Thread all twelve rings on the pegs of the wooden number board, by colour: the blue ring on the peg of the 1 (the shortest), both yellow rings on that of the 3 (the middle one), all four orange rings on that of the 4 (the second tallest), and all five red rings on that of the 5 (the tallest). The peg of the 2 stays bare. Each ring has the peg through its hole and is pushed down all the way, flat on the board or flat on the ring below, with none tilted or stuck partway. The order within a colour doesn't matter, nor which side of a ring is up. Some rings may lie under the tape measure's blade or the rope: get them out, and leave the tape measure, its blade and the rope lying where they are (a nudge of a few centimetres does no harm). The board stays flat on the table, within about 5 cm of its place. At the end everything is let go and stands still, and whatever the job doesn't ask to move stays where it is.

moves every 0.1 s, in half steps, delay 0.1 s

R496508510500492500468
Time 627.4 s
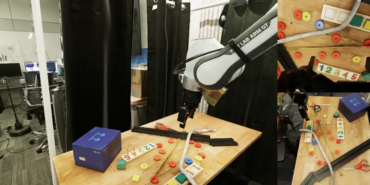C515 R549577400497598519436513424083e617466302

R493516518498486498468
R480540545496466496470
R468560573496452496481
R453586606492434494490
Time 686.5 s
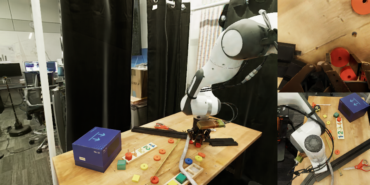C515 R584634449500600500401500485035e585491362

R500504496500500500494
R500504496
R500504496
R500504496
R500504496
R500504496
R500504496
R500490496
R500476494
R498442492
R497408490500498500490
R465394480500488500490
R434392463498478498490
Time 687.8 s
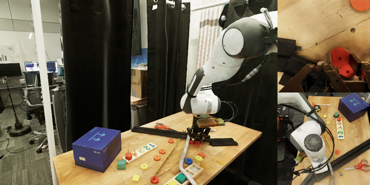C515 R582629451499600502401500483035e585489359

R389414442496464498490
R359438427494454496490
R342456420494444496490
R340464422494436496490
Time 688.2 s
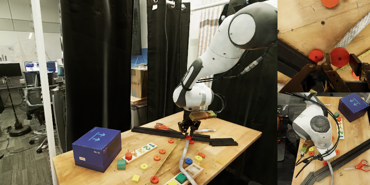C515 R565620447498600502406499466035e583485353

R344466426496426496490
R349462434496422494490
R351460442498418494490
R351460446498416494490
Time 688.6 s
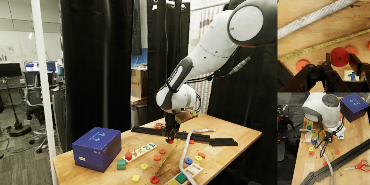C515 R537619437497600501424499434035e577485349

R348464450498418494490
R348470456500418492490
R350476460500424492490
R350480464501428490490
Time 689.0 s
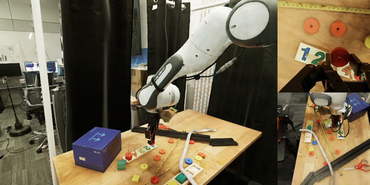C515 R508614427496600500463498407035e572487347

R371490473501438490490
R391498482502448490490
R430508494502462490490
R460514504502472490490
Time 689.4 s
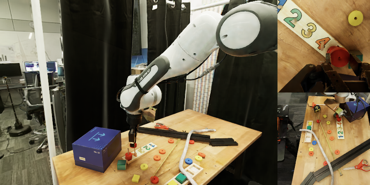C515 R487614421496600499490499401035e565492348

R486512509502484490490
R501506512502490490490
R507500510502494490490
R512498509502496490490
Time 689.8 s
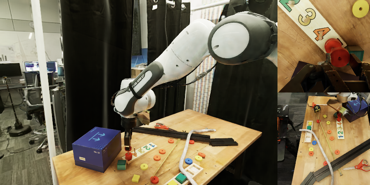C515 R484618421496600499496499400035e562495349

R512492507502496492490
R514490505502498492490
R514488505502498492490
R514488505502498492490
R514488505502498492490
R514488505502498492490
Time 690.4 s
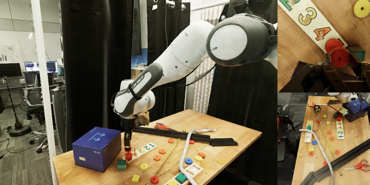C515 R484619421497600499497499400035e562496350

R512488505502498492490
R510490504502500494490
R508492502
R506494500
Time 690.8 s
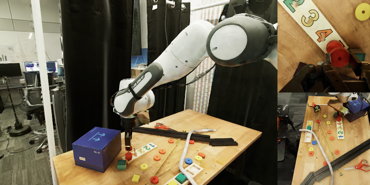C515 R485618422499600500499500400035e562496350

R502496498
R500496496
R500496496
R500496496
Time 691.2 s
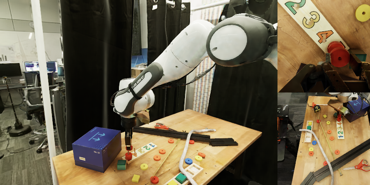C515 R485618422500600500498500400035e562496350

R502496498
R502496498
R504498498
hold
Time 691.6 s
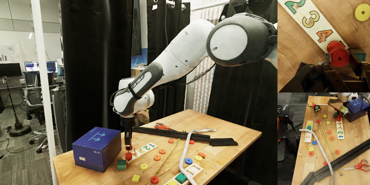C515 R485617422500600500497500400035e562496349

R502500496
R502502496
R502502496
hold
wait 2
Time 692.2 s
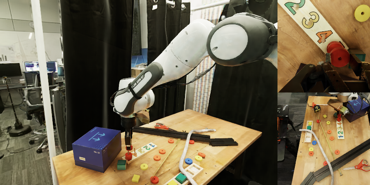C515 R485617422500600500497500400035e562496349

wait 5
R496502498
R498504500
R500504502
R498504502
R496504502
R498506504
R498506504
R496506504
R494506504
R494508506
R496508508
R494508506
R492510506
R492510508
R494510510
R492512508
R490512507
R492512510
R491512512
R490514509
R490514509
R490514509
R489514511
R489514511
R490514509
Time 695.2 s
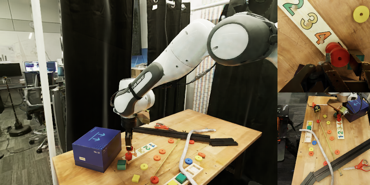C515 R486618421501600500498500400035e561496349

R490510509
R492506508
R494506506
R496506502
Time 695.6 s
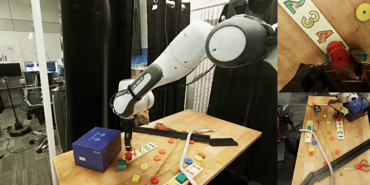C515 R484619422500600501498501400035e561497350

R500506500
R502506498
R502504498
R502504498
R502506498
R502506498
R502508498
R502508498
R502508498
R502508496
R502508496
R504508496
R504508496
R504508496
R504508496
R502508496
R502508496
R502508496
R502504498
R500500500
R498500500
hold
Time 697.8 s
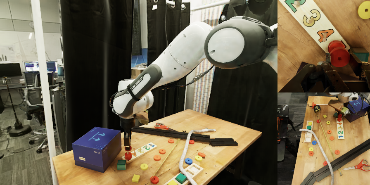C515 R484619423500600501498501400035e561498350

hold
R498492500
R498486500
R498486500
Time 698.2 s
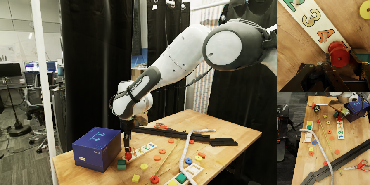C515 R483621423500600501498501400035e560499351

R500488496
R504492494
R506496492
R506496492
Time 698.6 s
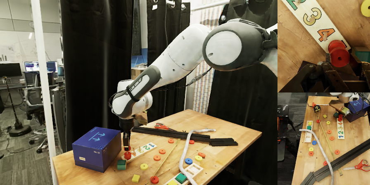C515 R483620424500600501498501400035e560499351

R508498492
R508498492
R508498492
R508498492
R506498490
R506498492
R506496492
R504496494
R504496496
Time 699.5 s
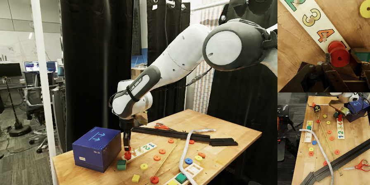C515 R483620423500600500498500400035e560499351

R504496496
R504496496
R502496496
R502496496
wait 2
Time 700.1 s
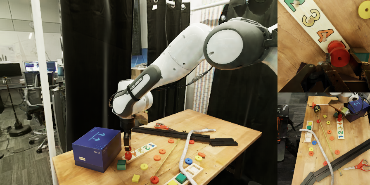C515 R484619423500600500498500400035e560498350

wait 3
R494510506
R490518509
R490528509
R487538511
R487544511
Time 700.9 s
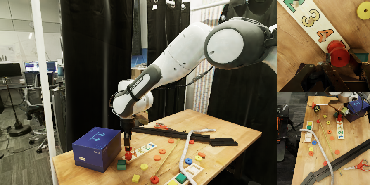C515 R484620422501600500498500400035e560498350

R487546513
R485536513
R483526515
R483518515502500504517
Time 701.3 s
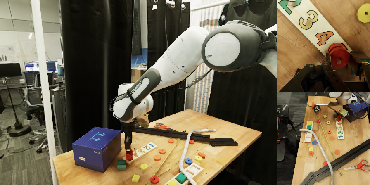C515 R485624421502600499498499400035e560500351

R481514517502500504517
R481512517502500504517
R481510517504500504508
R483496515
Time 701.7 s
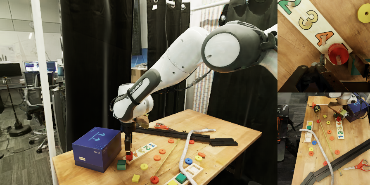C515 R485624422502600499498499400052e560500351

R485482513
R496460502
R508440490
R542450452500510500500
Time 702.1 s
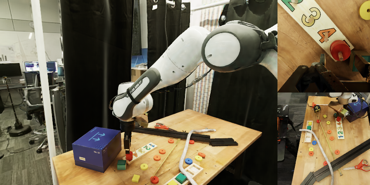C515 R484622423500600500498500400052e560499351

R578468416500518500500
R612494379498530498500
R629512358500540500500
R640520349502548500500
